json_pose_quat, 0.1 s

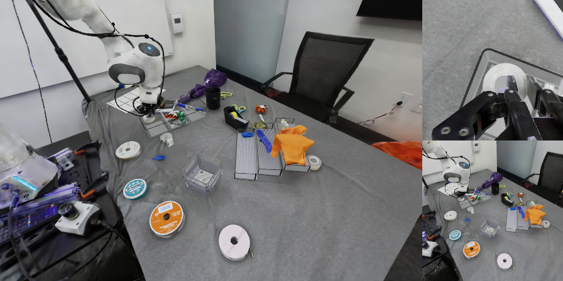R 466 117 71, -10 41 -91, 97 26 1, 20. Camera 308 -656 537, 40 62 -68, 81 -58 -6
{"arm": {"position": [0.466, 0.117, 0.071], "rotation": [0.169, -0.595, -0.774, -0.135], "gripper": 0.020}}

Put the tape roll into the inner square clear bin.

{"arm": {"position": [0.464, 0.107, 0.114], "rotation": [0.170, -0.589, -0.779, -0.129], "gripper": 0.000}}
